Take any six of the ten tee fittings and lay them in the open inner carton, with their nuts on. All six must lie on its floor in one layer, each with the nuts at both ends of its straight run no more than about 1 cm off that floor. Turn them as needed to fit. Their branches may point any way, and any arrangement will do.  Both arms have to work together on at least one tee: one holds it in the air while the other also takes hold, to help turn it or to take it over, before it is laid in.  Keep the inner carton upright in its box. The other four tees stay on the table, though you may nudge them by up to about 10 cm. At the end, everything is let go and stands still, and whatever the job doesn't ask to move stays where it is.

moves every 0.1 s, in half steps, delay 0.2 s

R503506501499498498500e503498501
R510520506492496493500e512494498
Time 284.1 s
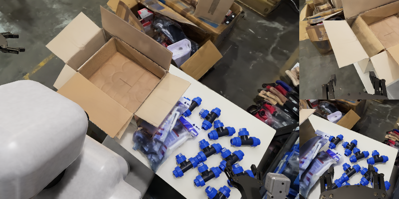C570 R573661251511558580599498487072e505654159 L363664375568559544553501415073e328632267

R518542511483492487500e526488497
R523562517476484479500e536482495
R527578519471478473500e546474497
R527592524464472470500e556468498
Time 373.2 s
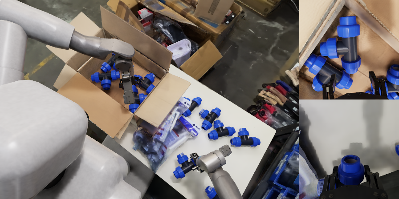C570 R556743254500600501546500411055e562625192 L477708342502600500401502488071e404604348

R530474529525498495490e490472474
R537460532530494492490e488464470
R542446538533490490490e487454468
R539436540533484490490e485448474
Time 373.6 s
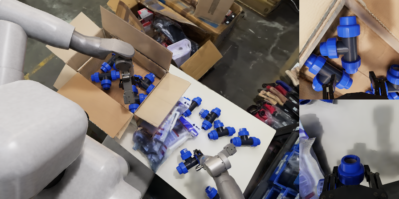C570 R560739260503599516548513413055e560621188 L477708342502600500401502488071e404604348

R532426544533478490490e486442480
R517422541530472492490e489436488
R501424534526468492490e490434499
R485430530521466493490e490438503
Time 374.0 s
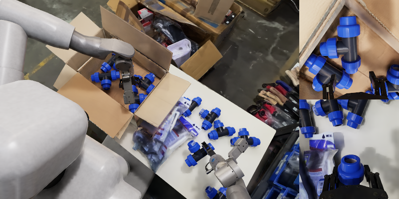C570 R568724270505591542561530426055e558610183 L477708342502600500401502488071e404604348

R475440526516466496490e493446508
R470452520512470498490e495456512
R472466511508476498490e497466511
R480482505503484501490e498480508
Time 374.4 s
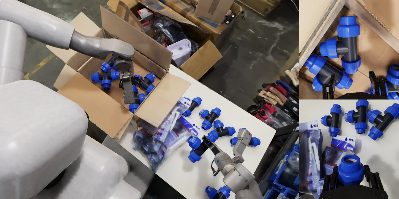C570 R565710277497583555577537448055e556599184 L477708342502600500401502488071e404604348

R492494502500494500490e500492504
hold
hold
hold
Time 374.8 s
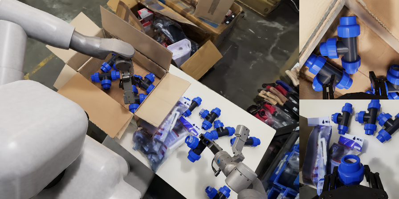C570 R561706279492582557582538457055e555595185 L477708342502600500401502488071e404604348

hold
R499492510505498501490e500502500
R493470541517494502490e501512495
R488438580534488503490e502524492
R477406610550480503490e506538490
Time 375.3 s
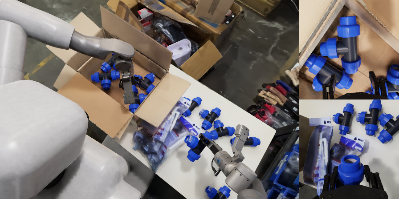C570 R561704282490579560582541460055e556597185 L477708342502600500401502488071e404604348

R470374621559474503490e506546490
R458348616566468504490e508552493
R449332600570464502490e509554500
R440330576566460499490e511554507
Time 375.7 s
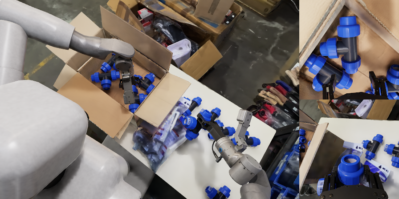C570 R555684302477554581585552490055e556603183 L477708342502600500401502488071e404604348

R435338551562458495490e511552512
R438358528556460493490e512544516
R444382511546466492490e511536519
R458416499534474492490e509524516
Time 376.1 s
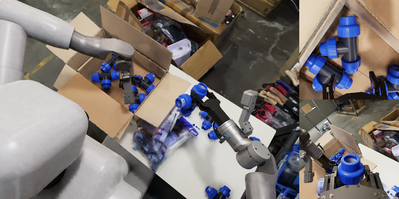C570 R541651315451515586581544538055e558613184 L477708342502600500401502488071e404604348

R476448498520484495490e506516510
R491480500509494500490e503510505
hold
hold
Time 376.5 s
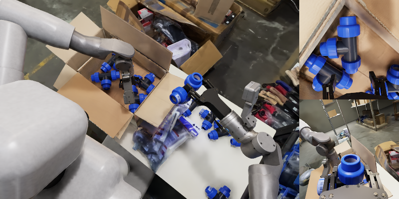C570 R534636315438500578575530559055e560618187 L477708342502600500401502488071e404604348

hold
hold
L505498497495494499500e498506501
L517492486482482497500e491520505
L531484478464466493500e482540508
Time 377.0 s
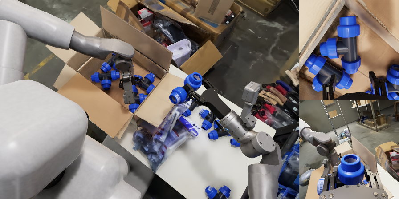C570 R534636315438500578575530559055e560618187 L477708341502600499401502488071e404604348

L544470472449454488500e473556509
L553454479440450484500e466562508
L552442491437450483500e465564504
L546438508443454482500e466558501
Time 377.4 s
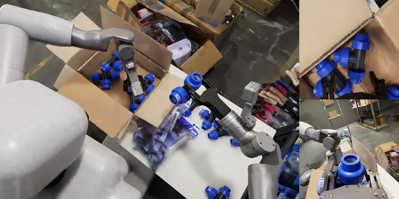C570 R534636315438500578575530559055e560618187 L484702335512595471407500463071e401612349

L533444518454462485500e469546499
L517464518471476489500e480530498
L506488510488490495500e493512500
L500500504
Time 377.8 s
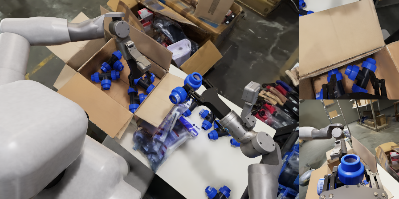C570 R534636315438500578574530559055e560618187 L492690335534577445421491439071e395621349

hold
hold
hold
L517492486491500496500e507510500
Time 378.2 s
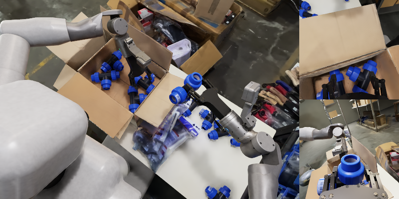C570 R534636315438500578574530559055e560618187 L493689336536574444423490437071e395624349

L559462450468496484500e522538499
L603424418441490469500e537570493
L620390415423484461500e546594483
L612376443415480461500e545602474
L584388477423480466500e538592469
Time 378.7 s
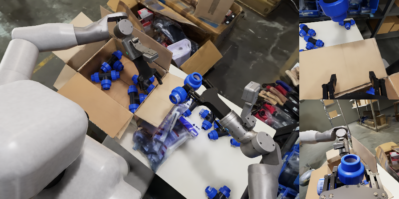C570 R534636315438500578574530559055e560618187 L507677324549548427423483438071e399632348

L547432501449486479500e523562475
L518476508479494491500e509526488
L505496504
hold
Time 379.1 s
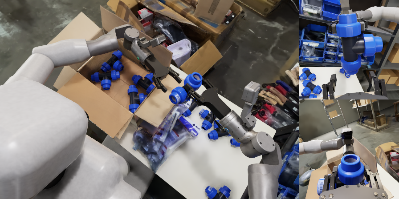C570 R534636315438500578574530559055e560618187 L522658319562502422425471440071e406647344

hold
hold
R495500507 L504498491499498498500
R488500516 L508498482497496499500
R485498518 L510502478
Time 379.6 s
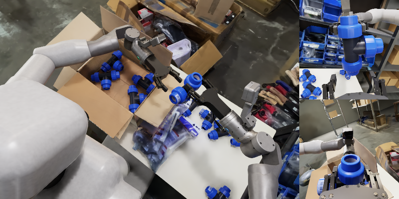C570 R534636316438500578574530560055e560618187 L522657319563501422426471440071e406647343

R482496517 L510502481497498499500
R490498510 L506500487
R490498510 L506500487
R489498513 L511500487
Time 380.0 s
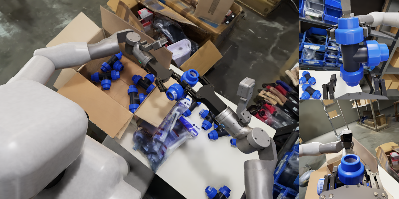C570 R531637319438500578574530559055e561621189 L524657316564499423427470439071e406649343

R488496511 L511500487
R494496506 L505502493500500500460
L501502497500500500460e498492504
L499502498500500500460e498490504
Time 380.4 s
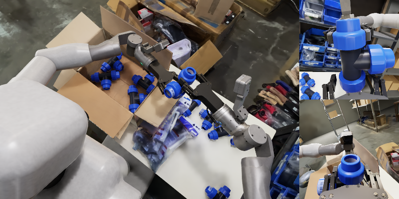C570 R529637321438499578574530560055e561623190 L526657313564499423426470439060e407649342

L499502498501500502460
L500502500501500502460
L499502498500500500460
R501500502500500500518
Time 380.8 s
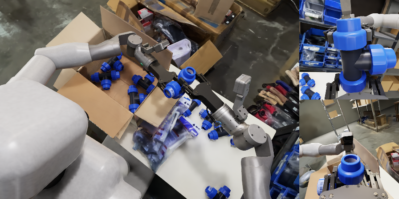C570 R529637321438499578574530560055e561623190 L526657313564499423427470439055e406648343

R500500500500500500518
R500500500500500500515
hold
hold
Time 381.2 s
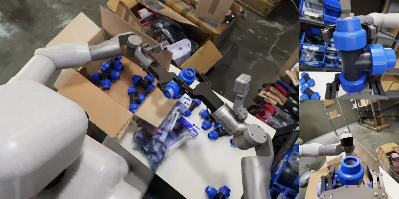C570 R529636321438499578574530560069e561623191 L526657313564499423427470439055e406648343

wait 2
R505496493 L493494508
R513490486 L488488516
R513486483 L486484520
R515486482 L488482519
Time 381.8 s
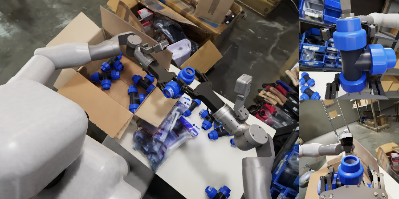C570 R530636320438499578574530560071e561622190 L525657314564499423427470439055e406648343

R515486482 L488482519
R515488482 L486482520
R508492491 L491490512
R502498496 L499496505
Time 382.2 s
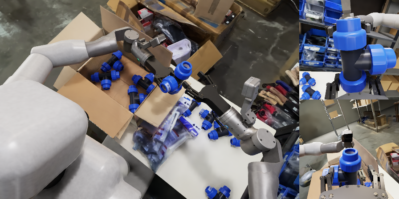C570 R533633316437499578574530560071e560618187 L523654317564499423427470439055e404646344

hold
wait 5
L490518503512502505490e494488506
L462568517538506515490e481458515
L420622550569512528490e463426524
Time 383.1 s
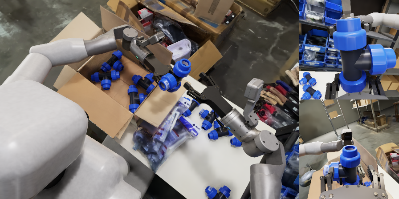C570 R533632316438500578574530560071e560617187 L522654319564502423427471438055e402643345

L378648593584516537490e451406523
L351634626581516541490e444402516
L350600629566512538490e447416507
L395556590542506525490e462446501
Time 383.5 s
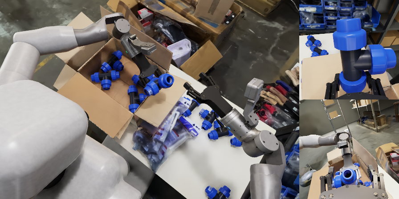C570 R533632316438500578574530560071e560617187 L503679332551549430425486435055e396632348

L455520537517502509490e481476499
L490504506
hold
hold
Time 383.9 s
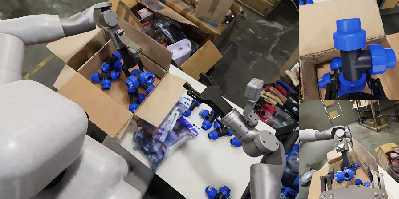C570 R533632316438500578574530560071e560617187 L486689347540572443424491436055e390622349

hold
L495508499506504503490e503494501
L484530496524516509490e508476502
L468554493544530516490e517456502
L452564497559542522490e521438500
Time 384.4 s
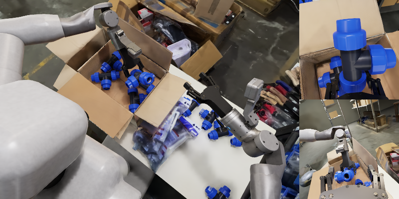C570 R533632316438500578574530560071e560617187 L484692347535577447421494439055e390618349

L435560512564550523490e523428496
L429548525560554521490e520424491
L430532531554550518490e515428487
L440518528543542515490e511440487
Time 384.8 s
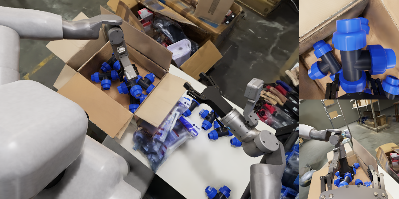C570 R533632316438500578574530560071e560617187 L474704349512596475407502463055e393609348

L461508516524526509490e506462490
L482502505509510504490e502484496
L495500503
hold
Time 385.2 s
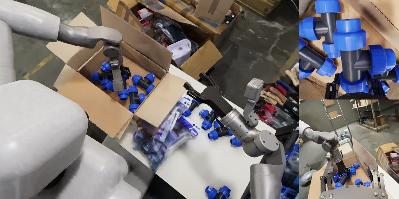C570 R533632316438500578574530560071e560617187 L464707354501600498401501487055e395598346

hold
hold
R515516505494504501500e500502500
R550564515479518503500e500502500
R600634519457536506500e500504500
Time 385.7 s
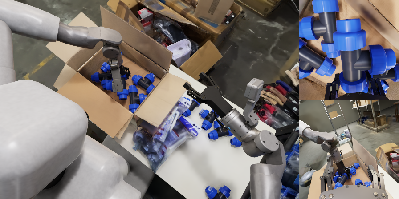C570 R534633316438500578575531559071e560617187 L464707354501600499401500488055e395598346

R640708499435548507500e500506500
R663766455419556507500e500510500
R669804392406558505500e500512500
R597692415441534501500e500508500
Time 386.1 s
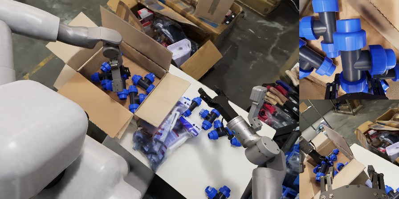C570 R556663317461528588585548523071e560618186 L464707354501600499401500488055e395598346

R586686373437532499500e500506500
R608740289410542496500e499508498
R572672335437528499500e500508500
R548636318440522500500e499506498
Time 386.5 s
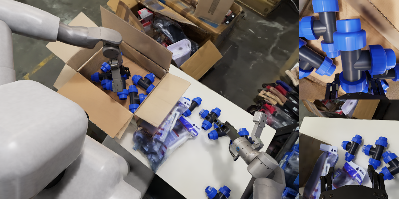C570 R581710292486572568584545470071e560619186 L464707354501600499401500488055e395598346

R556644251421526495500e499506498
R536600316445518497500e499504498
R517564340455512498500e499504498
R518552331451512498500e499506498
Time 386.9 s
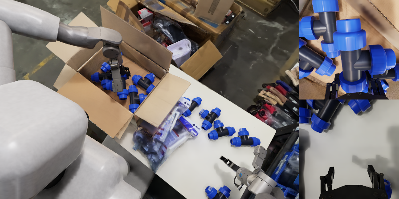C570 R594740250498596528576520438071e559620186 L464707354501600499401500488055e395598346

R511540353458510499500e499504498
R502516443484504500500e500504500
R498506488
R498504497
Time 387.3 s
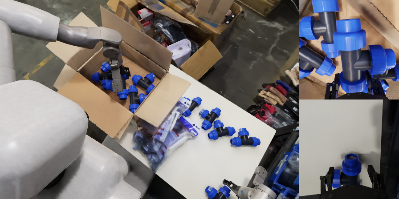C570 R597748223501600501572500430071e559621186 L464707354501600499401500488055e395598346

hold
hold
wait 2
R501506502500500500484 L497506495
R502510503500500500484 L491512489503500501490
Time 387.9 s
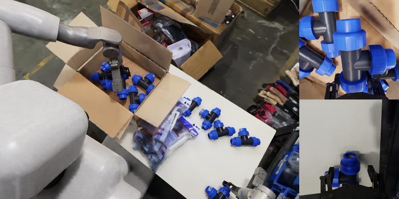C570 R597749222500600500572500430071e559622186 L464707354501600499401500488055e395598346

R502514503500500500489 L490520487
R502514503 L491524489503500501490e490528506
R502516503 L494526494e489534509
R501516502 L497526490500500500490
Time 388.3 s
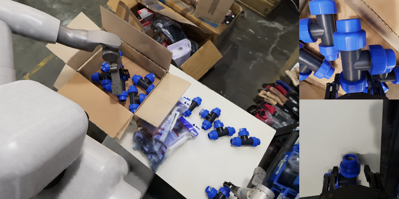C570 R597751223500600500572500430056e559624186 L463710353500600503401501488055e395599347

R501514502 L497524495
R501514502 L498524497
R501516502 L498526497e499530505
R501516502 L499526498e497532506
